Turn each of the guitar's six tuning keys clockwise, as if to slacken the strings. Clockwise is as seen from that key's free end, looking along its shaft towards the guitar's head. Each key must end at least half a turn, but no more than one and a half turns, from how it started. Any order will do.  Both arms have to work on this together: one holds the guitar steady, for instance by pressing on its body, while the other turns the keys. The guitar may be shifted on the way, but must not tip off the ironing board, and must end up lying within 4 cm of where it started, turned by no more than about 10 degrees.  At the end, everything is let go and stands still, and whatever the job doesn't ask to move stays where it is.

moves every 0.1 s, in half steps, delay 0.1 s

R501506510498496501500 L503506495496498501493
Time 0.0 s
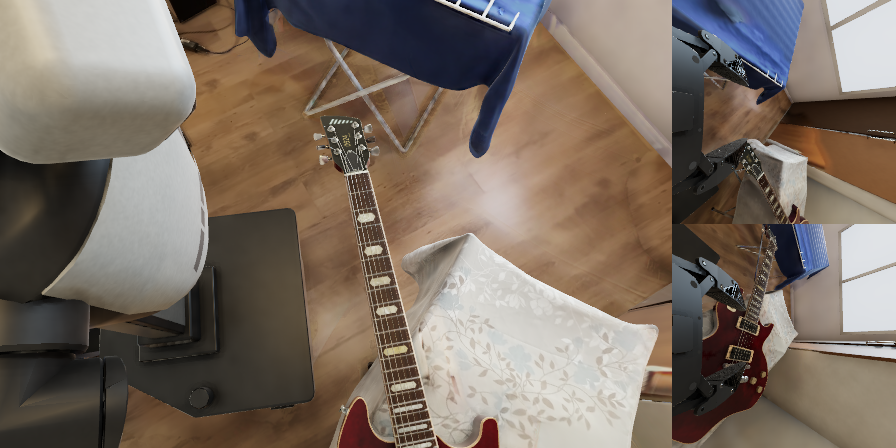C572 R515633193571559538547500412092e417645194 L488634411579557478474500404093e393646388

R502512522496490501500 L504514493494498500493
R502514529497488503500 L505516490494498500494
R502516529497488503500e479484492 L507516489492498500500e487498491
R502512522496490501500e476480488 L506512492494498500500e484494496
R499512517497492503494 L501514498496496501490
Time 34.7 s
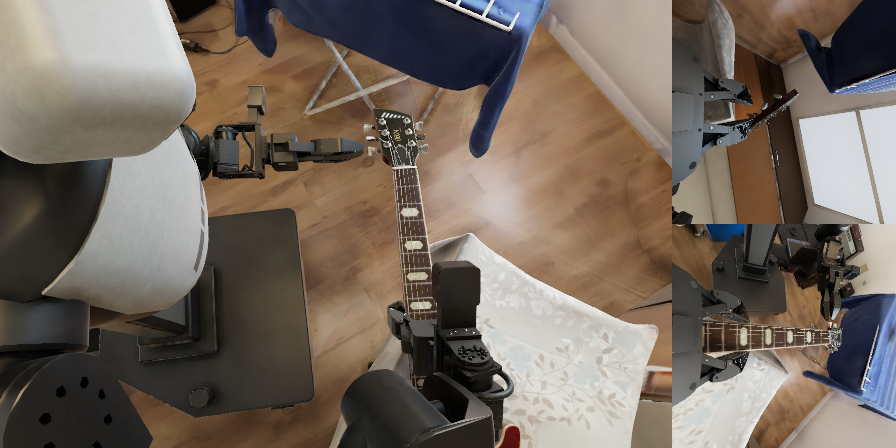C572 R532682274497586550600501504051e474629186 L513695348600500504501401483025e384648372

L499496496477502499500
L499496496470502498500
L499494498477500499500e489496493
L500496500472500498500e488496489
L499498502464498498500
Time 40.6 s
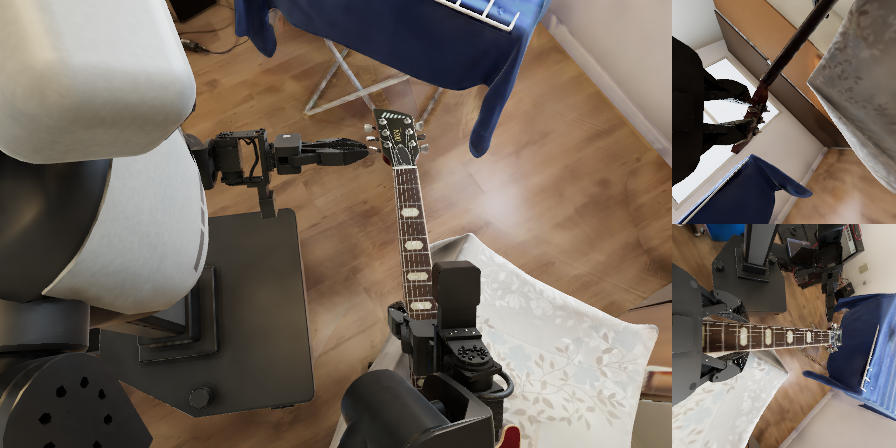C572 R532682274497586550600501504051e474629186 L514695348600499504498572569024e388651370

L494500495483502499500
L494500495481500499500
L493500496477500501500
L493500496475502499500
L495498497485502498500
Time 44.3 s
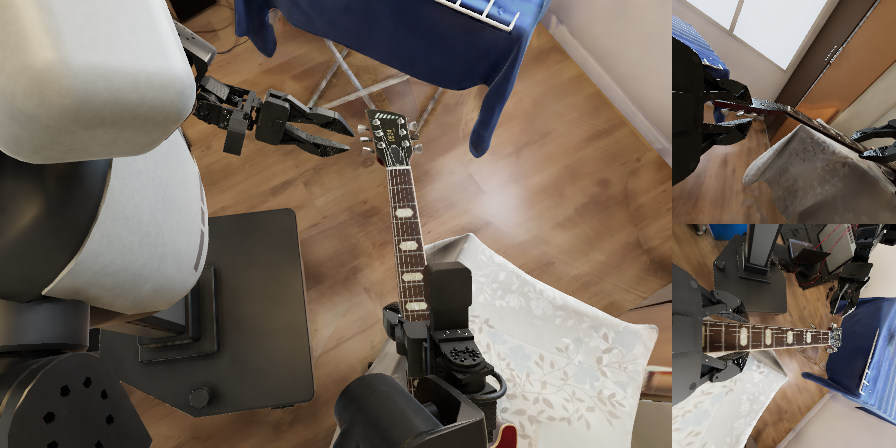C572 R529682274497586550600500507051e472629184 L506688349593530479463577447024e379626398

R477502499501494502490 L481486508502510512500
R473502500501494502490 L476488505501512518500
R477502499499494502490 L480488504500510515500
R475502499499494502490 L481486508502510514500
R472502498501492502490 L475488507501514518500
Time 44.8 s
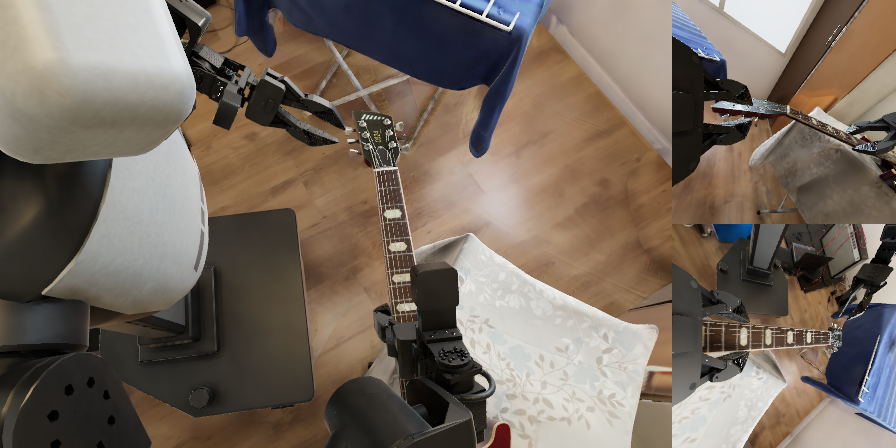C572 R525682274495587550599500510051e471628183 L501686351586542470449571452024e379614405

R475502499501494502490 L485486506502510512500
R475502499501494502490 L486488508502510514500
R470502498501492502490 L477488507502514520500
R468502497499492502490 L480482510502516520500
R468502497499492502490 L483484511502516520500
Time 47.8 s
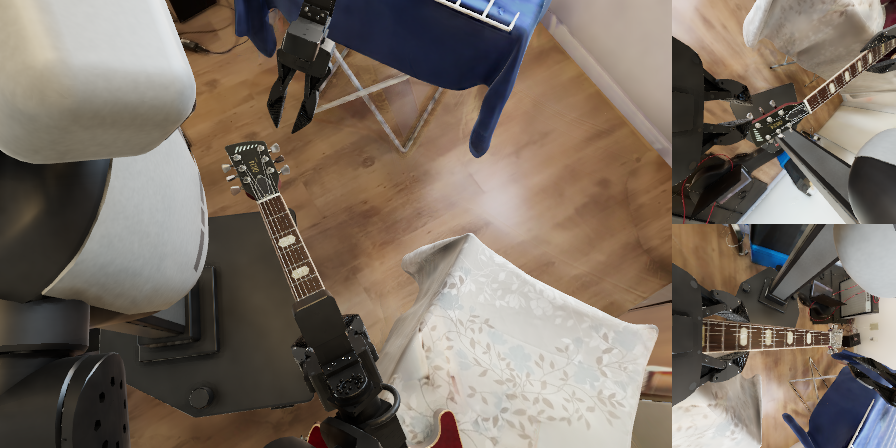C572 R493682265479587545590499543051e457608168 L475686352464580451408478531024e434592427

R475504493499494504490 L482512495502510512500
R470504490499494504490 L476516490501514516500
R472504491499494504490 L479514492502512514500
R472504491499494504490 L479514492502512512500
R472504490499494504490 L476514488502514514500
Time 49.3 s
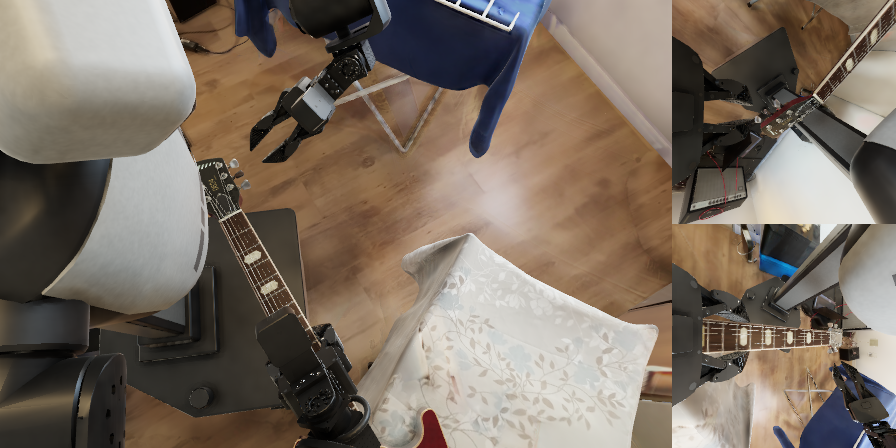C572 R483682260475587543585499552051e457590165 L461694344430565471432452556024e467595415

R481504493497496505490 L488508493500510508500
R483504492 L489508493502508508500
R483502492e504486501 L489508493502508508500
R484502494e504484501 L493504496499506504500
R486504494 L493504496499506504500
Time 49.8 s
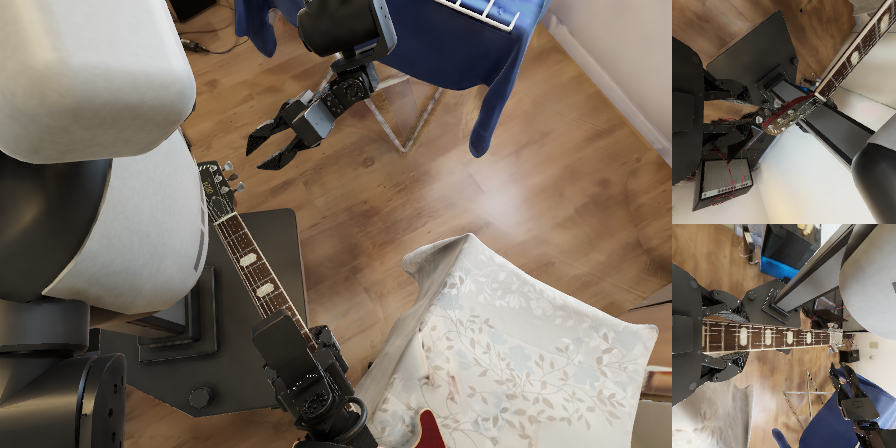C572 R482682260474587542585500553051e458588165 L459696342425562476439449560024e472598411

R486504496 L493504498502506506500
R486504496499498502490 L493504496502508506500
R486502496 L494504495500506506500
R486502496 L494504493500506506500
R486504496 L493504496502506506500
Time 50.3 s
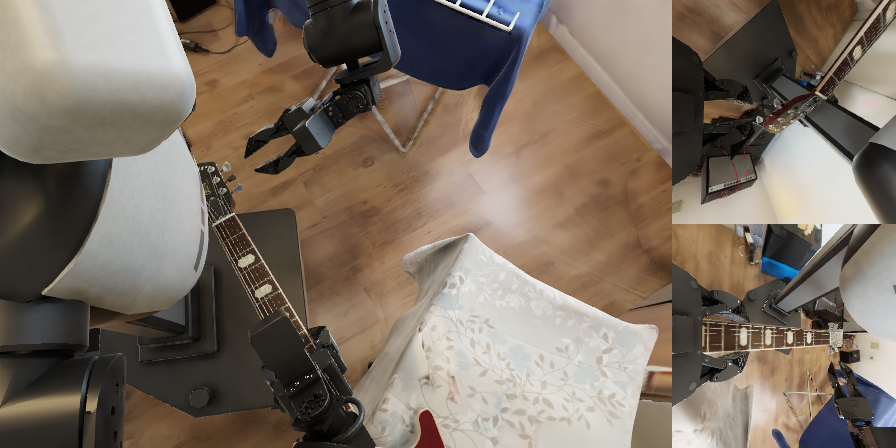C572 R482682259474587542584499553051e459586165 L458697342421559481445446563024e475600407

R486504496 L493502496501506504500
R486502496 L495504497501504504500
R486502496 L495504497499504504500
R486502496 L495502497500506506500
R486502496499498504490 L495502497502506506500
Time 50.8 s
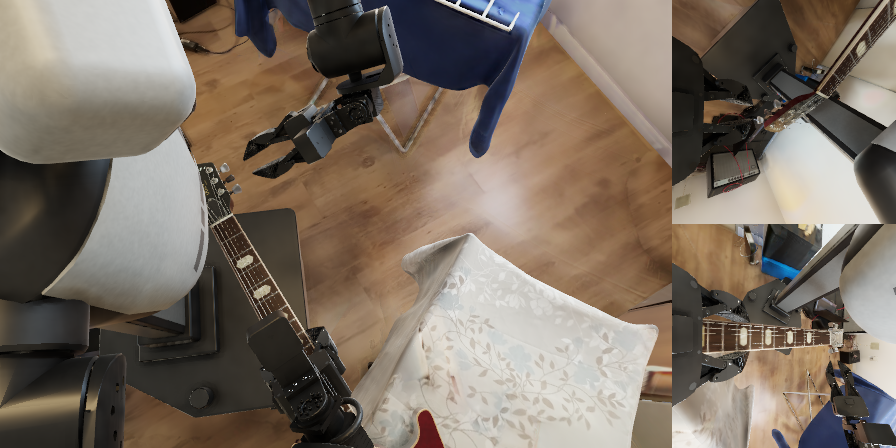C572 R481682259474587542584499554051e459585165 L457698341418556485450444566024e478602404

R489502497 L495504497501506504500
R489502497 L495504497499506504500
R489502497 L495502497500506506500
R491502497 L495504497502506506500
R491502498 L495504497501506504500
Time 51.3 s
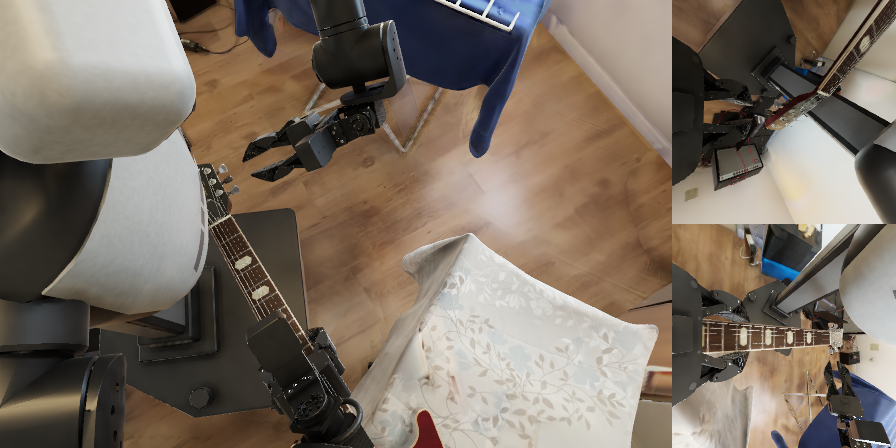C572 R481682259473587542584500554051e459585165 L457699340416553490455442568024e481604401

R491502498 L495502497501506504500
R491502498
R491502498
R491502498
R491502498
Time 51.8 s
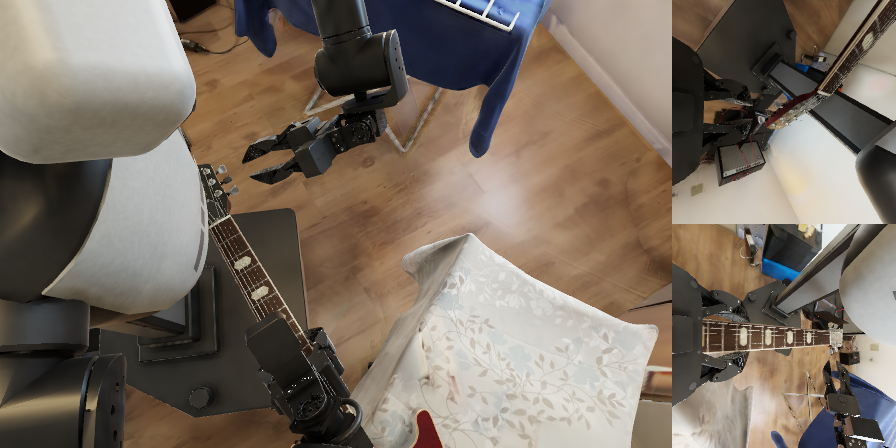C572 R481682259473587542584500554051e459584165 L456699340415552493458441569024e483605398

R493502498
R493502498
R493502498
R493502498
R496502499 L499498498511498509500
R500500500500500500490 L497496497522496518500
L494500493527496521500
L489502493527494521500
L488502493527494521500
L488502495530494522500
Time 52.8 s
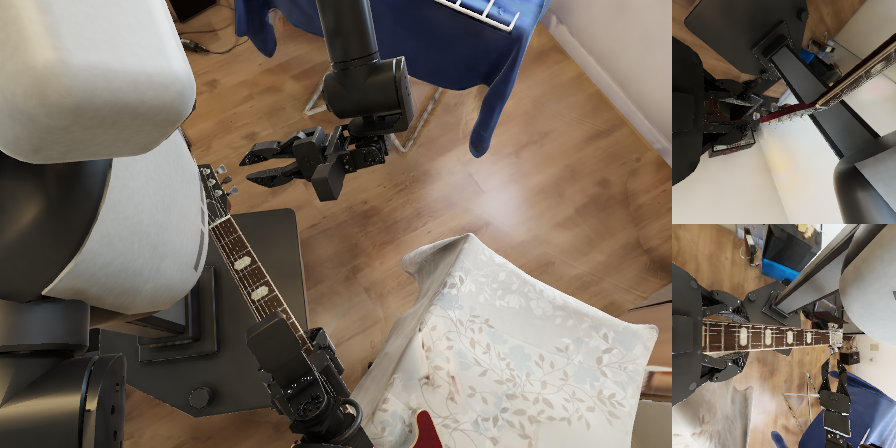C572 R481682259473587542584500554051e459585165 L454698339407536498468420551024e487609389

L488504493530494522500
L488504493529494521500
L486502496529494521500e516518449
L488502495529494521500e514518450
L489506499518498511500
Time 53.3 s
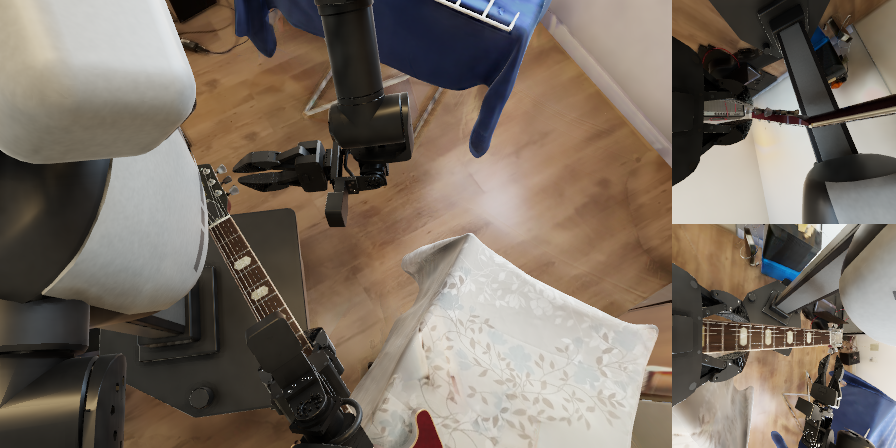C572 R481682259473587542584500554051e459584165 L451697336401516499484405526024e491615379

L486506496
L486502494
L491500497
L491500497
L490500495
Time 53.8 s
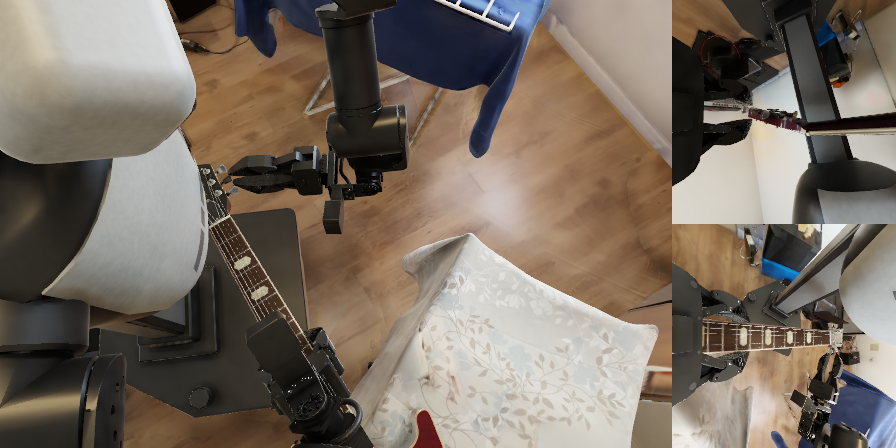C572 R481682259473587542584500554051e459584165 L449698335401515499485404524024e491616376

L491500497
L495500497500500500476
L498502499500500500476e505494494
L498498501500500500483
L499498502500502500483
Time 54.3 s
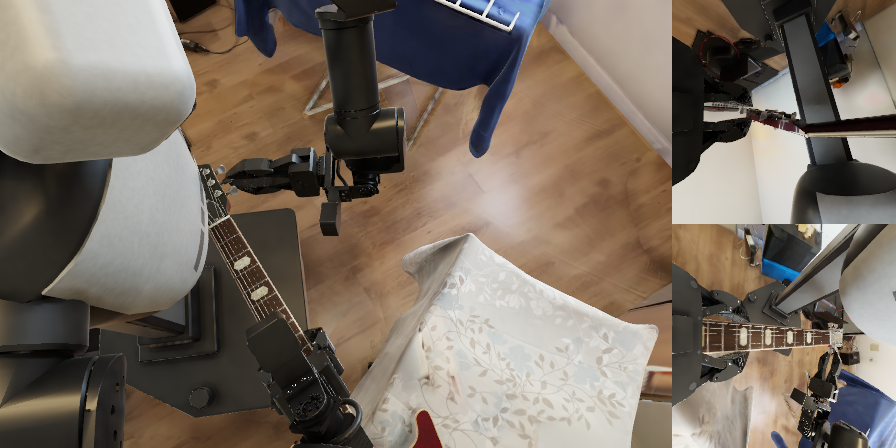C572 R481682259473587542584500554051e459584165 L448698335401516498485404524018e491615376

L498498501500502500483
L498498501487500491490
L500498500475500485490
L500498500467500481490
L500498500467500481490
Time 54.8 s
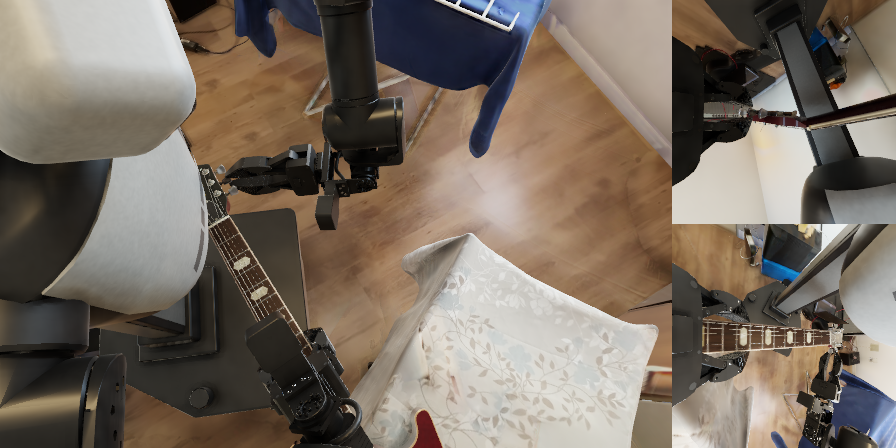C572 R481682259473587542584500554051e459584165 L448698335403524496476411538018e490612382

L500498500467500481490
L500498500467500481490
L500498500467498481490
L500500500469498480490
L500500500469498480490
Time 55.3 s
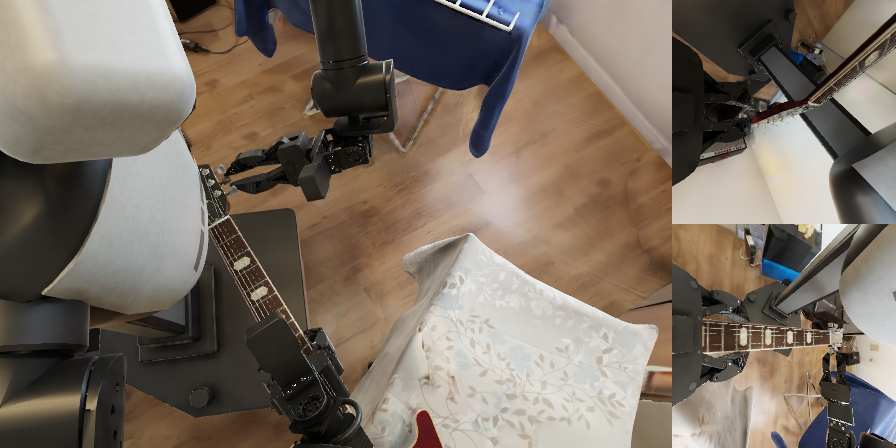C572 R481682259473587542584500554051e459584165 L448698334409539487462431562018e484608395

L500498500467500481490
L500500500467500481490
L502500499469498480490
L502500499469498480490
L502500499468498482490
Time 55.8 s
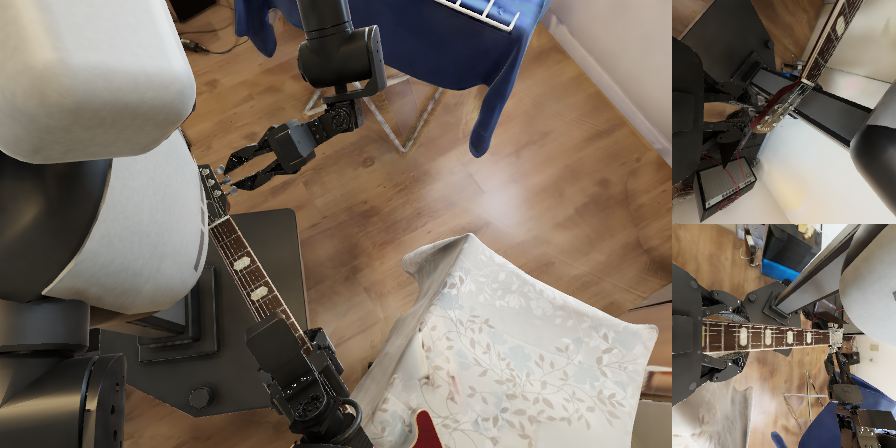C572 R481682259473587542584500554051e459584165 L448699334417550474452461579018e475606405

L502500499468498482490
L501500498467498481490
L501500498467498481490
L501500498468498482490
L502500499483496491514
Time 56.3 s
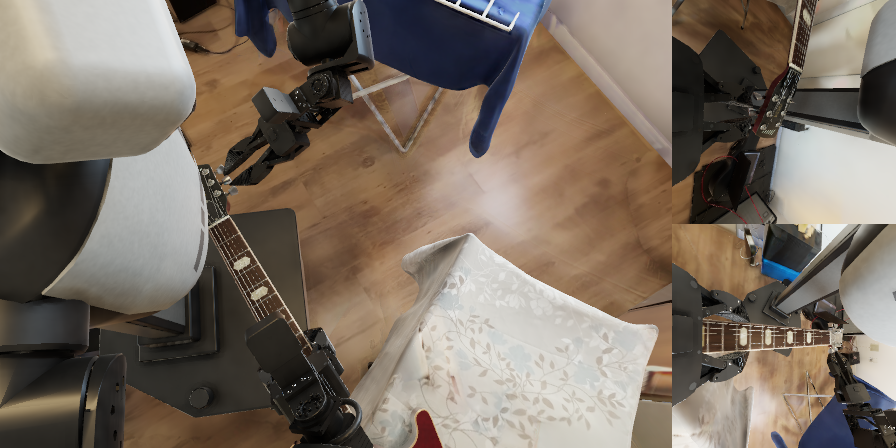C572 R481682259473587542584500554051e459584165 L448699334426553459449495586018e467607412

L502500499495496497507e484506509
L501500498499498498505
L499498496
hold
hold
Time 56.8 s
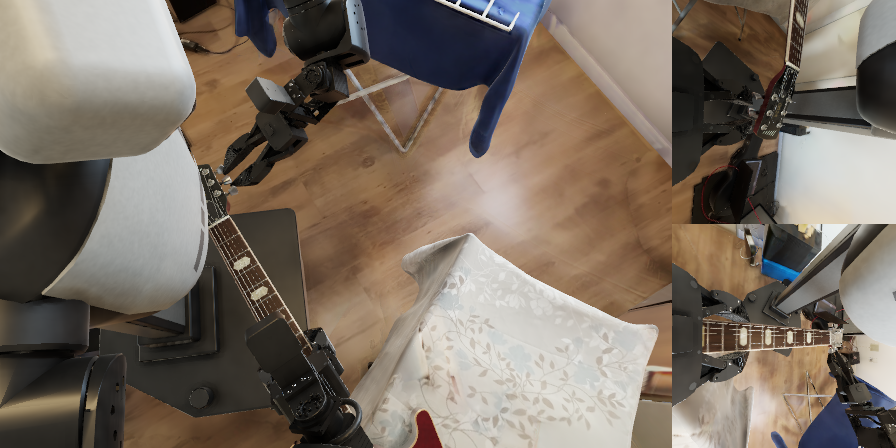C572 R481682259473587542584500554051e459584165 L448699334427554457448497585024e464608413

L504500501503500503500
L507500502508500506500
L507502504512500507500
L506500505510500505500
L503498503507500504500
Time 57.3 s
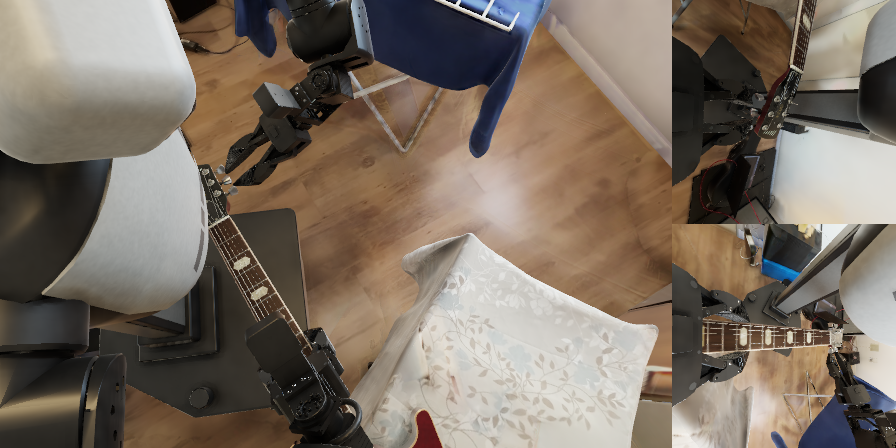C572 R481682259473587542584500554051e459584165 L449699335425553460448489584024e466608412

L503500503507500504500
L502498501508502506500
L504498501508502506500
L505500503510500505500
L506502505512500507500
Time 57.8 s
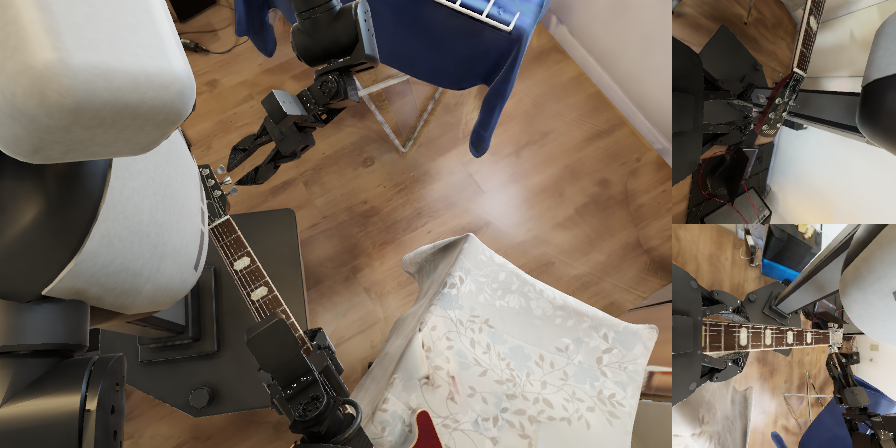C572 R481682259473587542584500554051e459584165 L450698335423552464448480583024e469607411

L503500503512500507500
L505500503510500505500
L503498503510500505500
L502500501518500511500
L501498502528502517500
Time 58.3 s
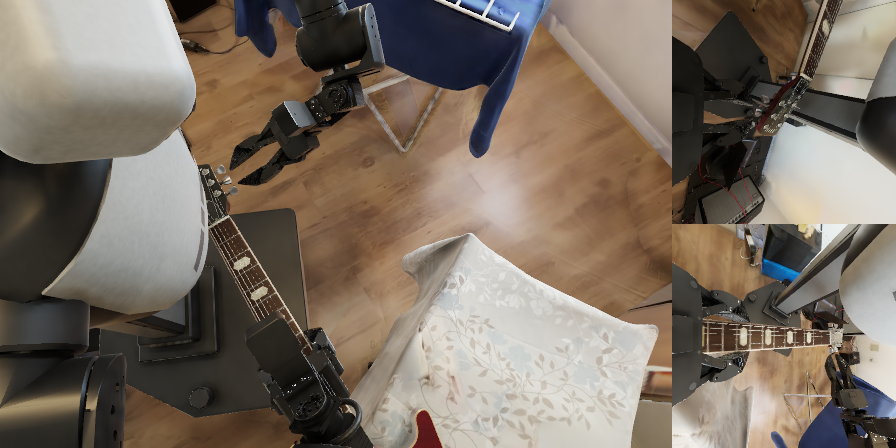C572 R481682259473587542584500554051e459584165 L451698336419550470450466580024e473607407

L500500500531502520500
L500500500530500518500
L501502502530500518500
L501500502531502520500
L501500502532502518500
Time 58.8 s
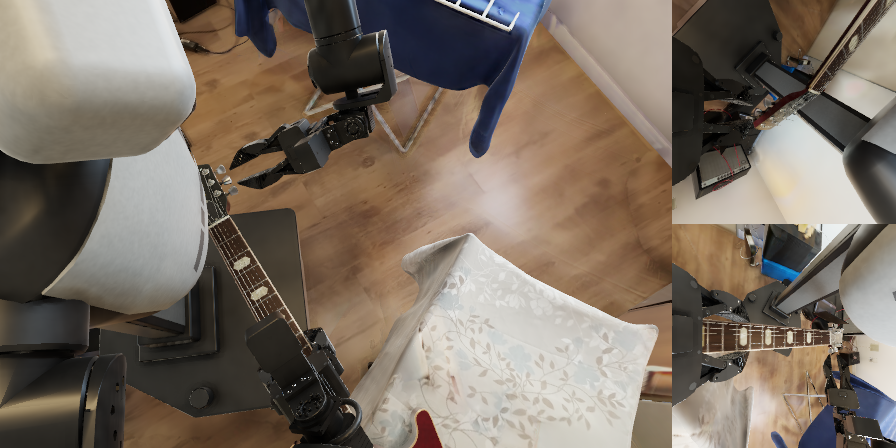C572 R481682259473587542584500554051e459584165 L451698336410541484459437566024e481608399

L498500501530502518500
L498500501531500520500
L500502500533500519500
L498502501518502511500
hold
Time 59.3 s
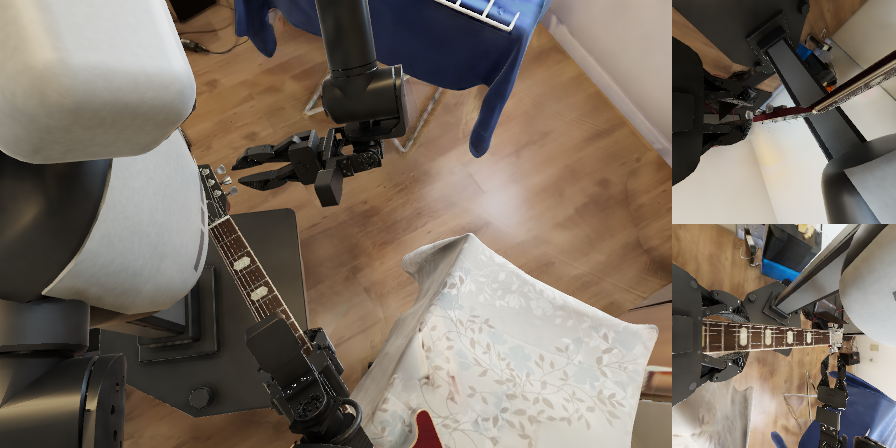C572 R481682259473587542584500554051e459584165 L451698337405531493470418548024e488610389

hold
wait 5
L490500495
L482500489
L485500490
L488500493
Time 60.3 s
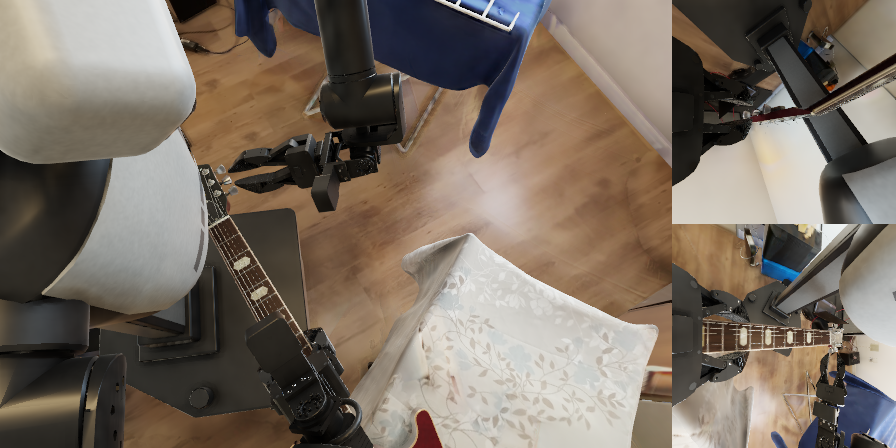C572 R481682259473587542584500554051e459584165 L449698335405530494471417548024e488610388

L489500493
L490498495500498500476
L495500497500498500476
L499500498500498500484
L498498501500500500487
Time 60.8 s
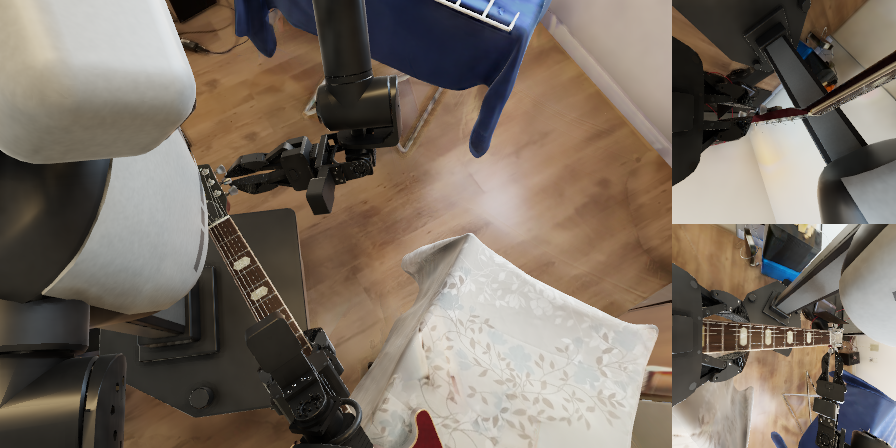C572 R481682259473587542584500554051e459584165 L447698334405531493470417548014e487610389

L498498501500500500487
L498498501500500500487
L498498501485500492490
L500500500472500483490
L500498500467500481490
L500498500467500481490
L500500500467500481490
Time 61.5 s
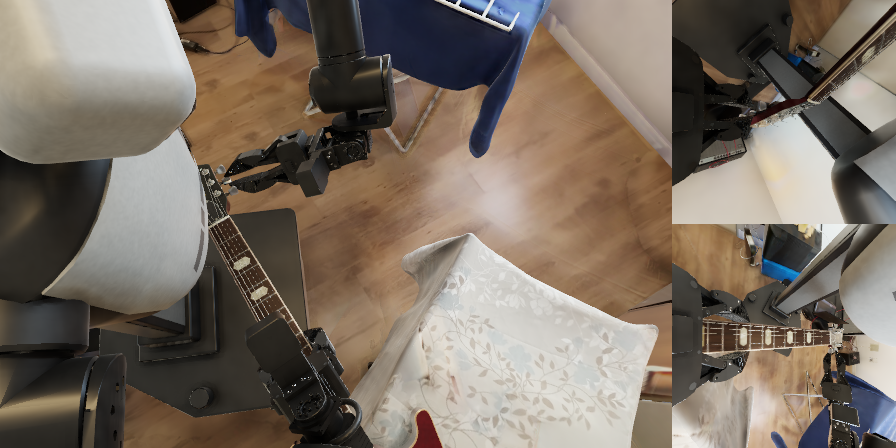C572 R481682259473587542584500554051e459584165 L447698334410540485460435564014e483608397

L499500498467500481490
L499500498469500480490
L499500498469498480490
L499500498467498481490
L499500498467498481490
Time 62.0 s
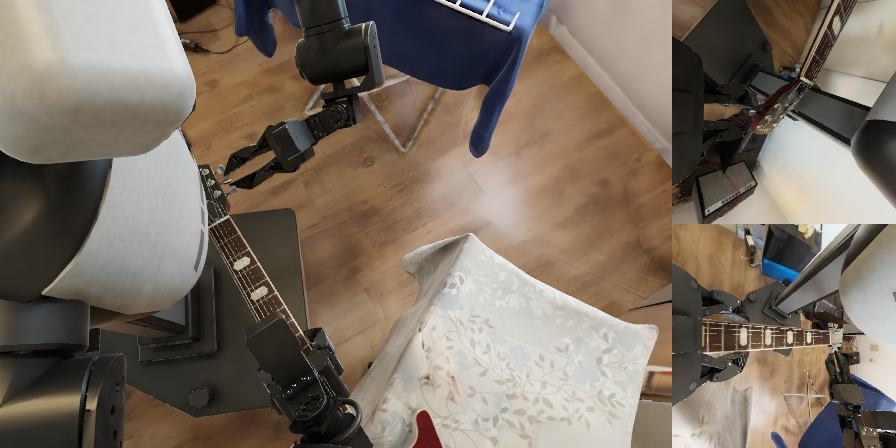C572 R481682259473587542584500554051e459584165 L448699334418550472451464580014e474607407

L499500498467500479490
L499500498467500481490
L501500498467498481490
L501500498467498481490
L501500498467498481490
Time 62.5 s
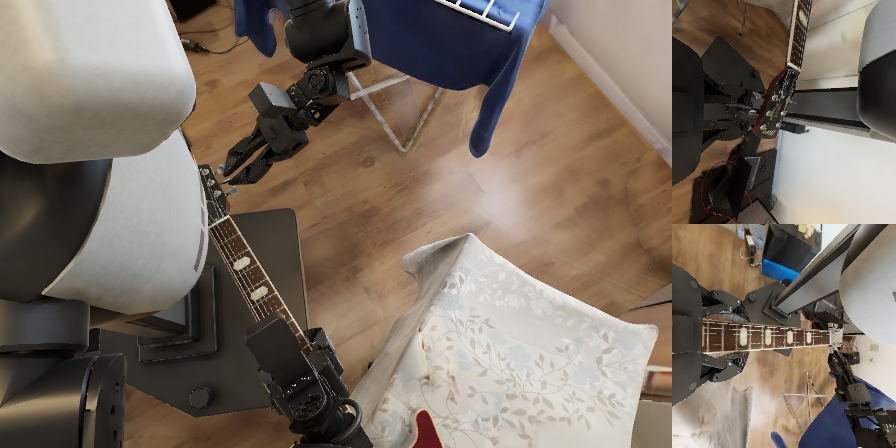C572 R481682259473587542584500554051e459584165 L448699334428554456448499585014e464608413

L501500498467498481490
L501500498467498481490
L501500498467498481490
L504500499467498481490
L504500499467498481494
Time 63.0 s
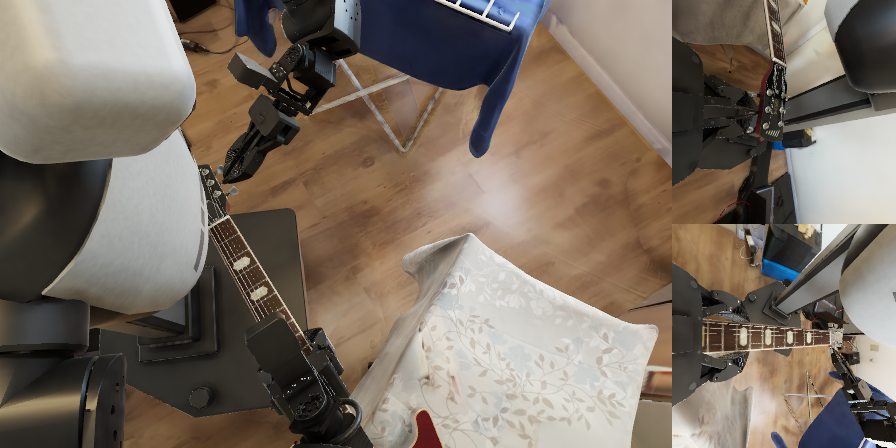C572 R481682259473587542584500554051e459584165 L447698334437550440451534580007e458611416

L506500498467498481494
L506500498469498480494
L506500498469498480494
L506500498467498481494
L505500496467500481494
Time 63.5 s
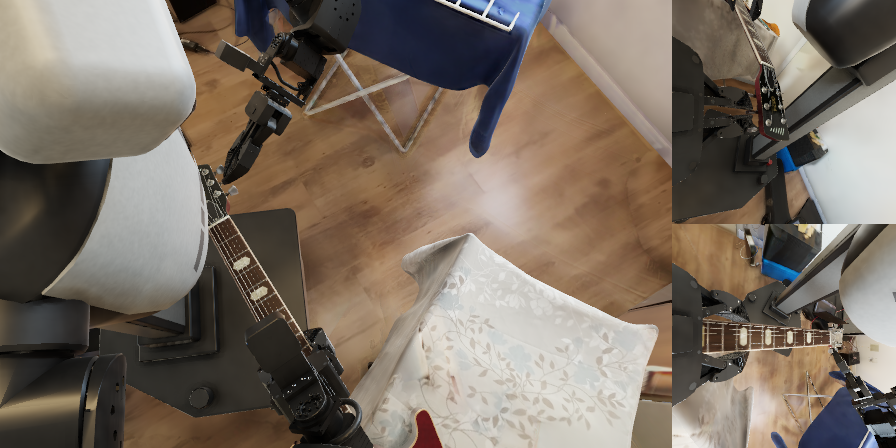C572 R481682259473587542584500554051e459584165 L447698334446541426460565565007e453616416

L507500496467498481494
L507498496467498481494
L507498496469498480494
L507498496469498480494
L505498496467498479494
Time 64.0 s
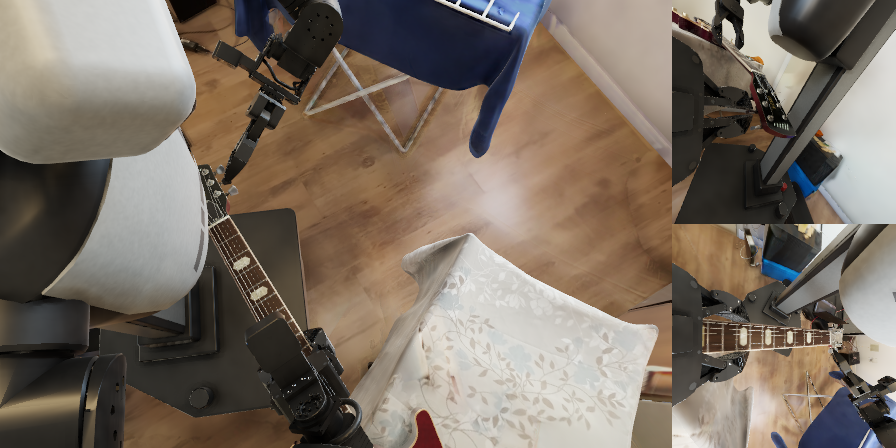C572 R481682259473587542584500554051e459584165 L447698333452526416473587542007e449621416

L505498496467500479494e494500502
L505498496467500479494e498500501
L505498496468500478494
L505498496467500479494
L505498496480498489518
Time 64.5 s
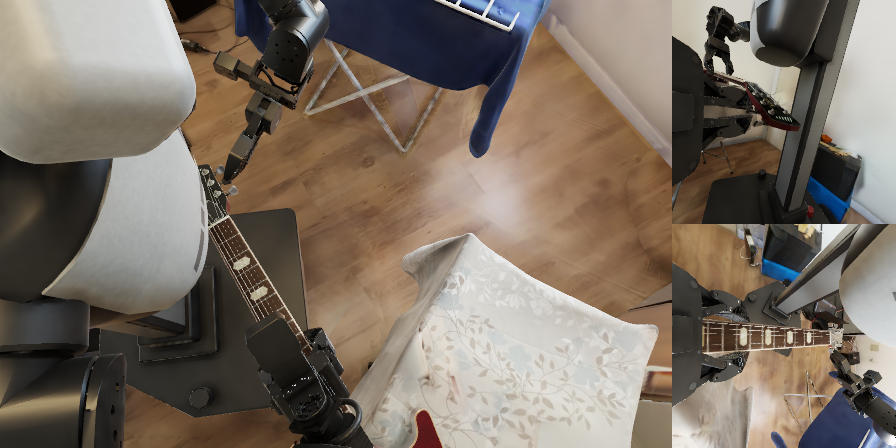C572 R481682259473587542584500554051e459584165 L447698333455509411492599514007e446622416

L505498496495498497518
L505498496499500498515
L504498499500500500507
hold
hold
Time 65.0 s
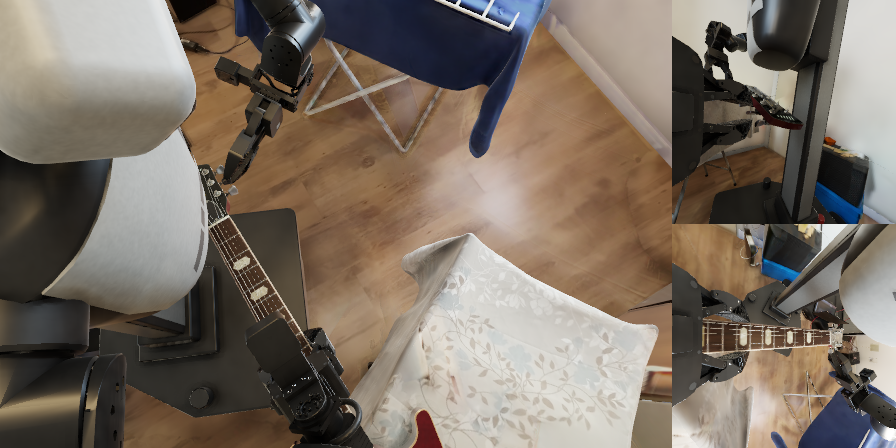C572 R481682259473587542584500554051e459584165 L448698333455507411492599512024e446623416

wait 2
L507500504510500505500
L512502507518500511500
L515498508520500513500
L509500503512500507500
L510500505515500508500
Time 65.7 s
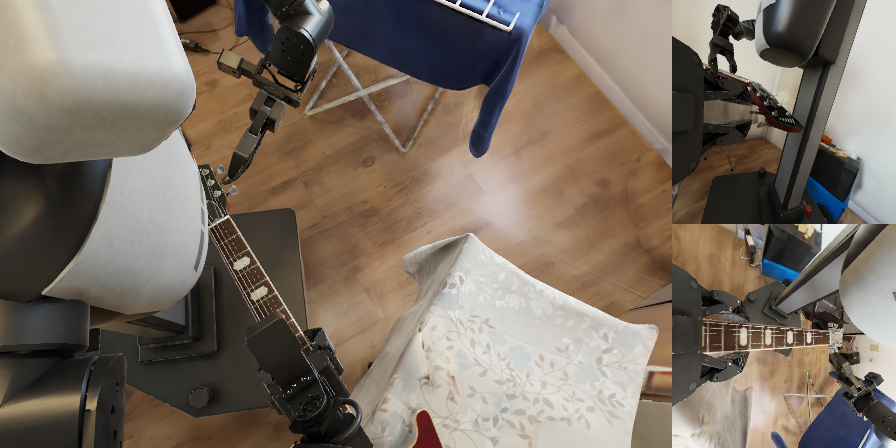C572 R481682259473587542584500554051e459584165 L450698334455515412485596524024e448622416

L508500506523500514500
L512498505520500511500
L509500502523500514500
L504502501530500518500
L506500500533500519500
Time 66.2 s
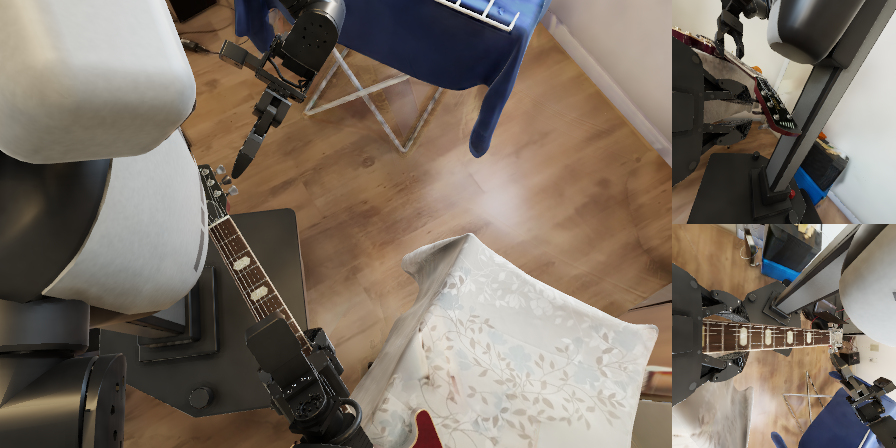C572 R481682259473587542584500554051e459584165 L451698335451528417472585545024e452620415

L504498501533500519500e532478497
L502500501533500521500e537472497
L497504505535502521500
L497506505535502519500
L497504503533502519500
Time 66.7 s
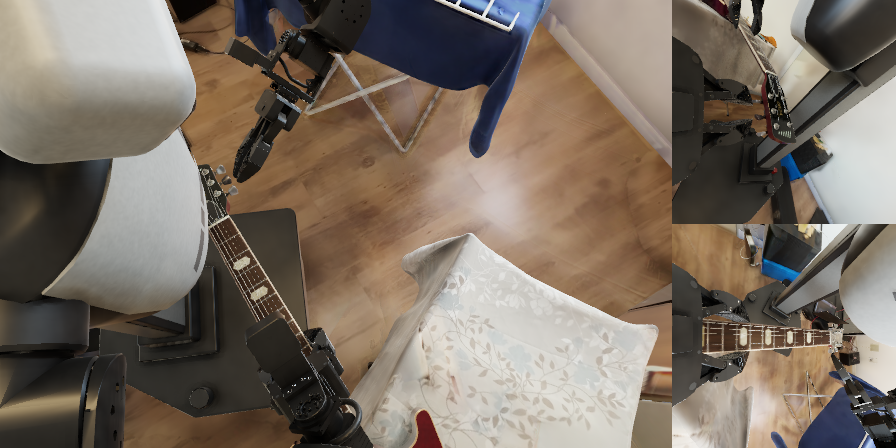C572 R481682259473587542584500554051e459584165 L453698334446542427458561567024e458615414

L494500502521502515500
L492500502516502512500
L496500499520500511500
L497498497520502513500
L496496499514502511500
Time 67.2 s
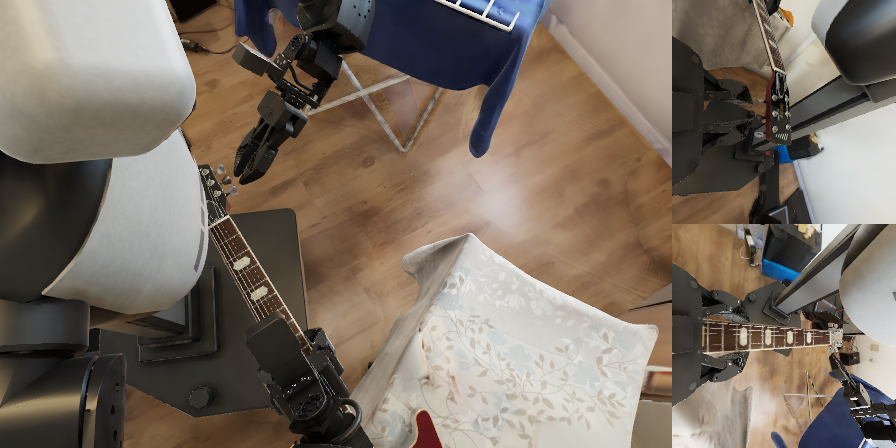C572 R481682259473587542584500554051e459584165 L453697333440548436452542577024e463610414

L496500499513502509500
L496500499518500511500
L497498497518502511500
L498498499515502508500
L497498497515500510500
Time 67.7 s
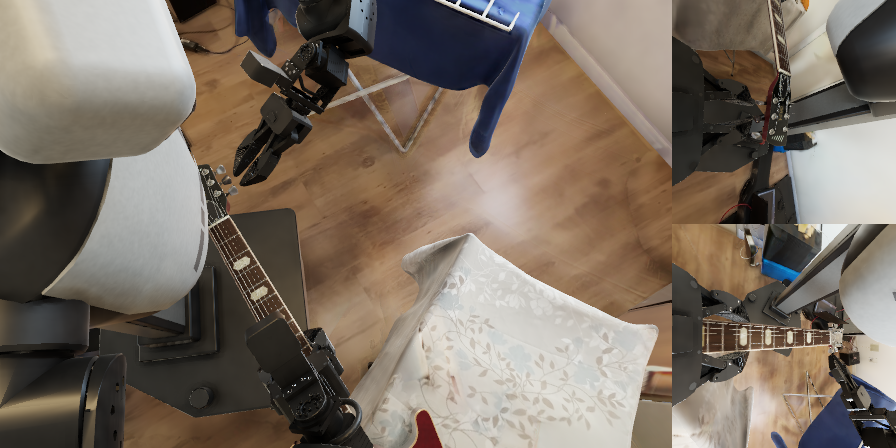C572 R481682259473587542584500554051e459584165 L453697333436552444449526582024e466607412

L497498497518500511500
L498498499518502511500
L498496499515502510500
L496498499508502506500
L496500499
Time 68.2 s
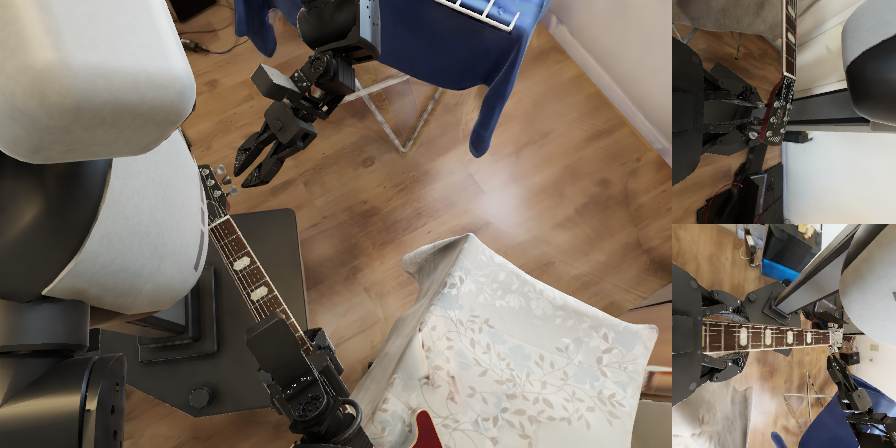C572 R481682259473587542584500554051e459584165 L453697332431553451448511584024e470604411

hold
hold
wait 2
L496500501514500511500
L496500501528500519500
L499498498533502519500
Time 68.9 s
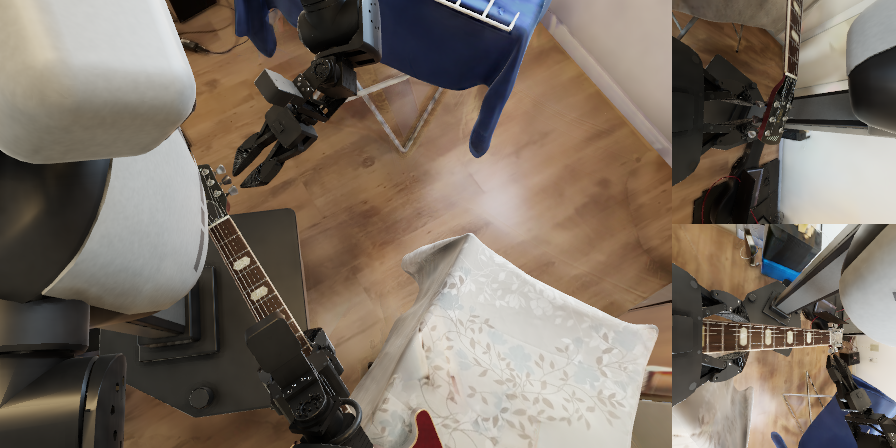C572 R481682259473587542584500554051e459584165 L453697333427552456447498585024e473603408

L501496498533502519500
L501496498533502519500
L501496496533502519500
L502496493533502519500
L503496495533502519500
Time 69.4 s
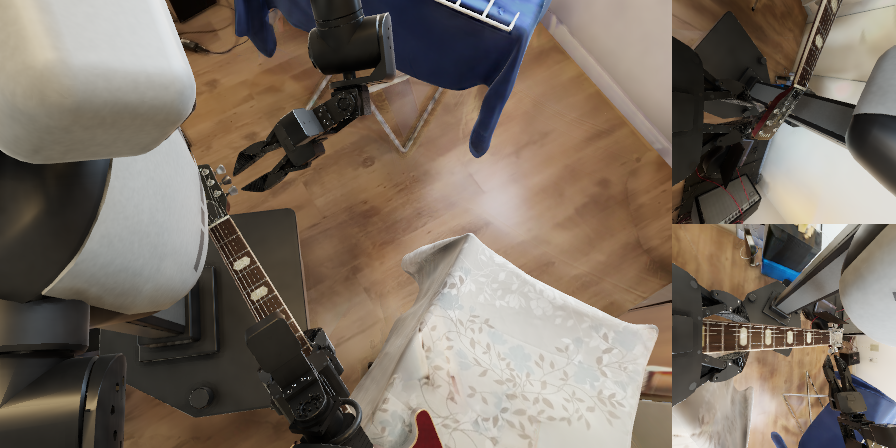C572 R481682259473587542584500554051e459584165 L453696331417548472451462579024e483600399

L505498494535502519500
L507498496535502519500
L507498496533502519500e528514452
L507498494533502519500e524518453
L503498491533500521500
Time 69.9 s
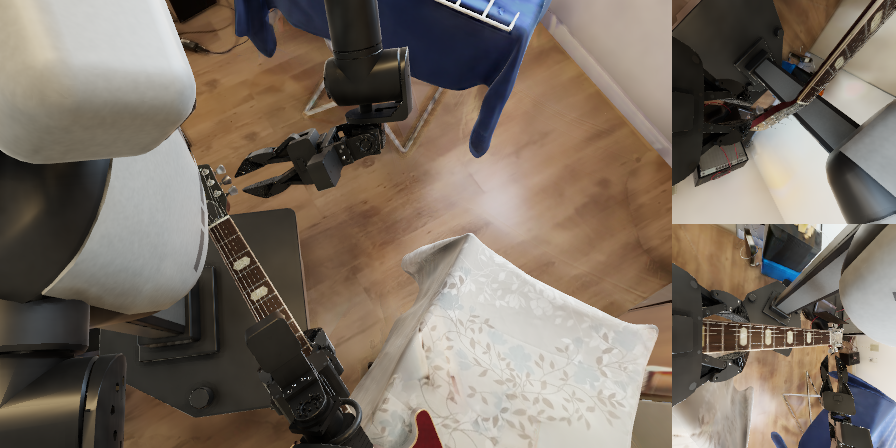C572 R481682259473587542584500554051e459584165 L454695331409538486462431562024e491601387

L504500493533500519500
L503502497535502519500
L499502498535502519500
L494504493520500511500
L488504493e496516499
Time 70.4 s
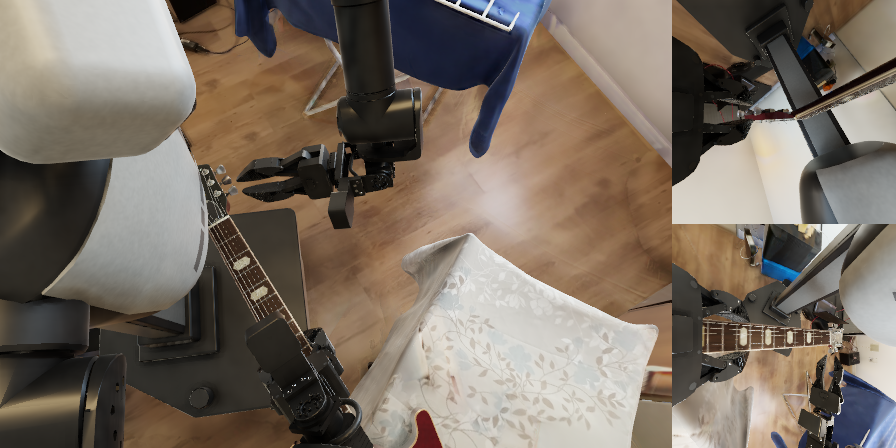C572 R481682259473587542584500554051e459584165 L454694329403525495475412540024e495606375

L488502493e495512510
L491498492
L493500496
L491502497
L493502496
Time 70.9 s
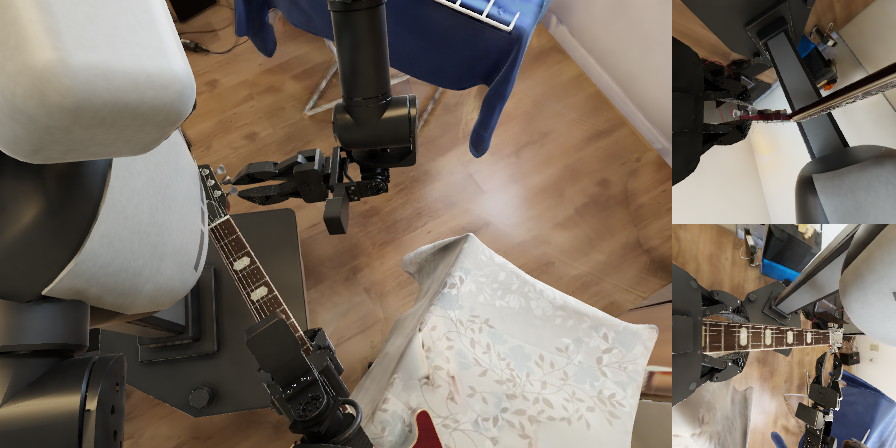C572 R481682259473587542584500554051e459584165 L452694328403525495475412540024e495607375

L497500497500500500476
L499500498500500500476
L498498499500502500483
L498498499498502501483
L498498499498500501483e495506506
L498498499485500492490
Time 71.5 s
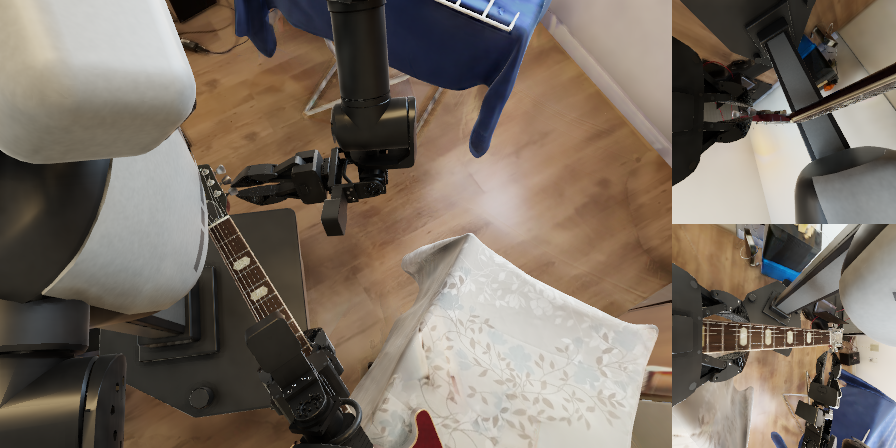C572 R481682259473587542584500554051e459584165 L451695328403526495475412540019e494607377

L498498499472500483490
L499498498465500479490
L499498498465500479490
L499498498465498481490
L499498498465498481490
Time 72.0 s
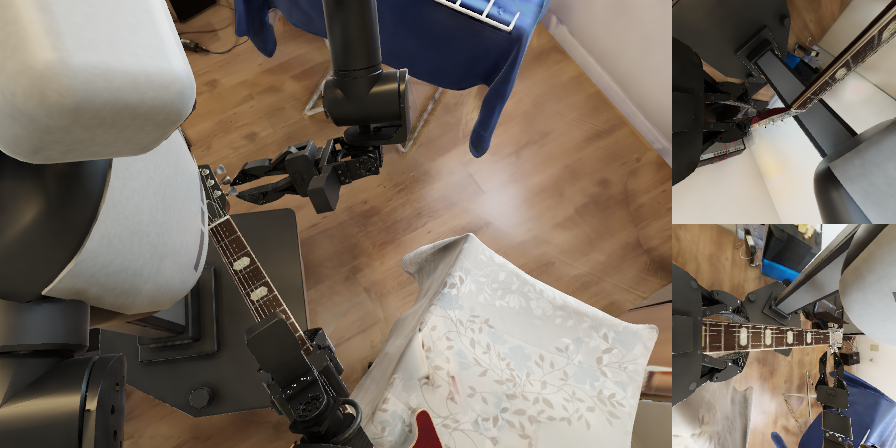C572 R481682259473587542584500554051e459584165 L452695328409539486462433563019e489604388

L499498498467498479490
L499498498467500479490
L499498498465500479490e456506555
L499498498465498479490e451510554
L499498498465498481490
